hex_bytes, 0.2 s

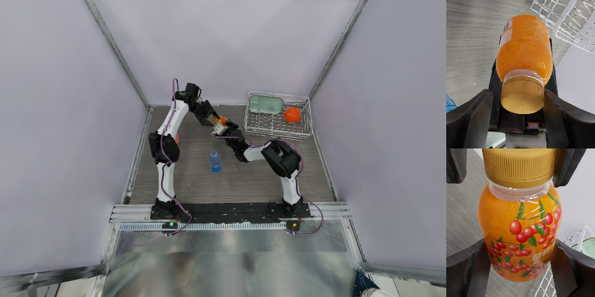R -6 806 628, -46 3 89, 65 -67 36, 56. L -63 751 616, 58 78 23, 68 -62 40, 52. Camera 958, -2 87 50, 100 2 0

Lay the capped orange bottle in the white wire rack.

80F81680A7D2803811D2A7FE7FC7FD7FC80381165C
